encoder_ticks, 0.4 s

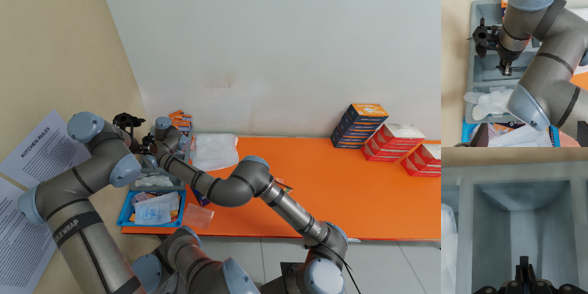R joints -33 -155 -31 -73 101 -33, 577 424 83, -5 27 -96, 100 2 -5, 8. L joints -45 -54 -111 -86 70 42, 374 361 409, 46 -3 -89, -2 -100 2, 88. Camera -80 46 975, 66 1 -75, 2 -100 0
1670,290,1701,1213,3199,1670,8,1531,1435,784,1068,2847,2528,88

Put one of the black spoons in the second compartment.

1685,279,1675,1253,3158,1677,0,1531,1435,784,1068,2847,2528,88
